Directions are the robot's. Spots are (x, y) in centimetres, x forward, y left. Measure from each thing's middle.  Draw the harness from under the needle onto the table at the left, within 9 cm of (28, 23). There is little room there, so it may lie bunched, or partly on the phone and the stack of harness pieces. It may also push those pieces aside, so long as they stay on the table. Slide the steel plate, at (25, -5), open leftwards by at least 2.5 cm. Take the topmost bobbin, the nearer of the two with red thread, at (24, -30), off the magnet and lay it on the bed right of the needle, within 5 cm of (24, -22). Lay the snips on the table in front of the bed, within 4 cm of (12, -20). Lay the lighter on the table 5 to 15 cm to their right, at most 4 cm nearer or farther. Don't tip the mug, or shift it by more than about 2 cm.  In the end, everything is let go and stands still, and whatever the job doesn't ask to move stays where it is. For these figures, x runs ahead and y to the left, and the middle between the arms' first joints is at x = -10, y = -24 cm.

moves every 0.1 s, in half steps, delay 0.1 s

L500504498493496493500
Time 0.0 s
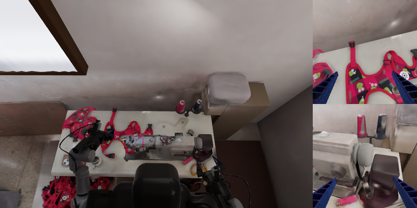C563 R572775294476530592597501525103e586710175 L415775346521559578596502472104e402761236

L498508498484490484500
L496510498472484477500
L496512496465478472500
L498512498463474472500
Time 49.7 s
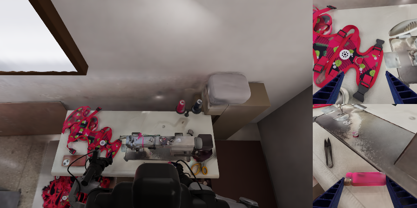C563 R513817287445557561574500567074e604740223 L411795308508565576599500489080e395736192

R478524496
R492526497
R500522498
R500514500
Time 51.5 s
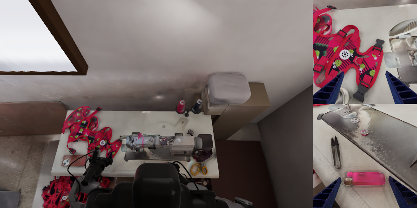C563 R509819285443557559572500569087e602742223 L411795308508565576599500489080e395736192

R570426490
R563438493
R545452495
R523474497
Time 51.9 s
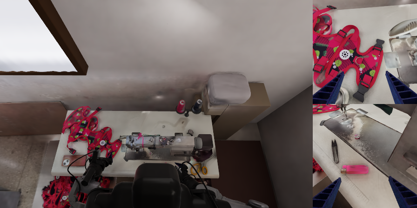C563 R521807283443557559572500569087e610727221 L411795308508565576599500489080e395736192

R506492499
hold
hold
hold
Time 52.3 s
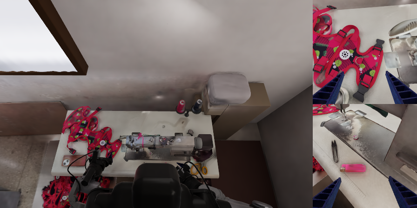C563 R523805283443557559572500569087e612723220 L411795308508565576599500489080e395736192

hold
hold
hold
hold
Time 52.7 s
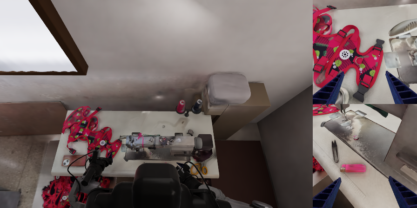C563 R523805283443557559572500569087e612723220 L411795308508565576599500489080e395736192

hold
hold
hold
hold
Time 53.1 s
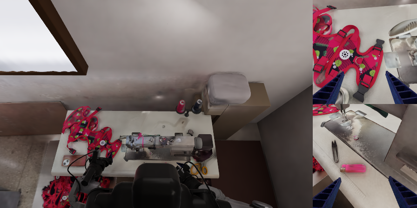C563 R523805283443557559572500569087e612723220 L411795308508565576599500489080e395736192

hold
hold
hold
hold
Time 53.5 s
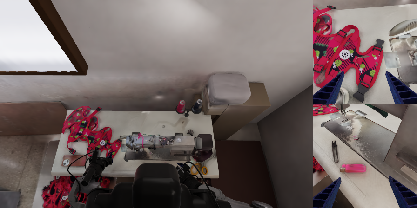C563 R523805283443557559572500569087e612723220 L411795308508565576599500489080e395736192

done
